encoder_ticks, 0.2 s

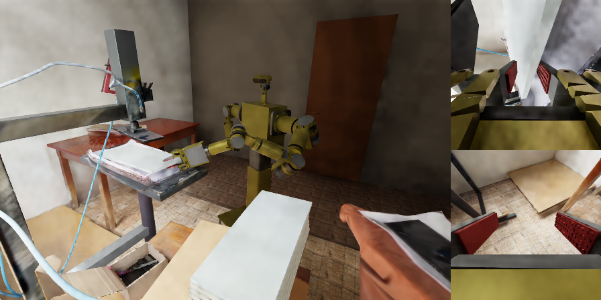R joints -101 90 -106 101 -20 -44 -157, 572 -424 -103, 75 -1 -66, -1 -100 0, 83. L joints -148 -64 128 -77 -68 48 107, 782 266 367, 68 -63 -37, -27 26 -93, 33. Torso joints 161. Base. Camera 1038 1198 774, -49 -80 -34, -86 52 0
904,3066,845,3192,1820,1546,267,83,360,1315,3507,1171,1278,2594,3263,33,161,0,0,2048

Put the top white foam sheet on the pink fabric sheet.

904,3066,845,3192,1820,1546,267,83,373,1337,3501,1140,1274,2599,3255,35,161,0,0,2048
